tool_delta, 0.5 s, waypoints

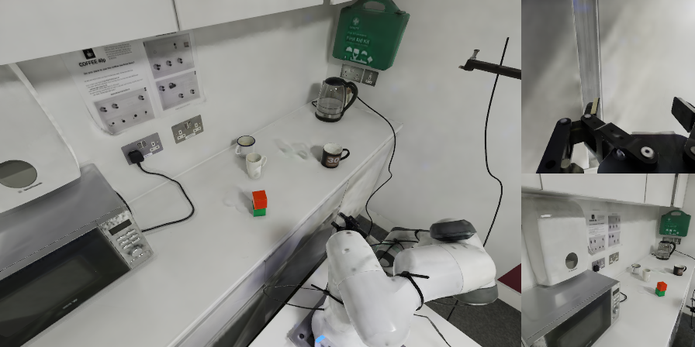R 367 975 745, -70 -20 69, 15 -98 -14, 87. Camera 770, 0 67 74, 100 1 0

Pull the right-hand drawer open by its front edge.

R500491518500500500500
